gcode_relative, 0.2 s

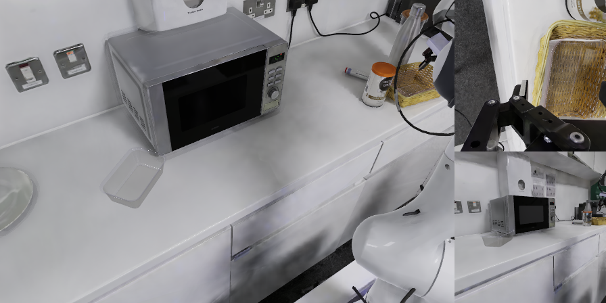R 404 -604 119, 35 -6 -94, 93 -5 35, 82. Camera -54 444 741, 59 -38 -71, -53 -85 0

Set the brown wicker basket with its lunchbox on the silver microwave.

G91 G1 X3.1 Y-12.9 Z-2.0 A0.7 B0.8 C-1.1 S87.8
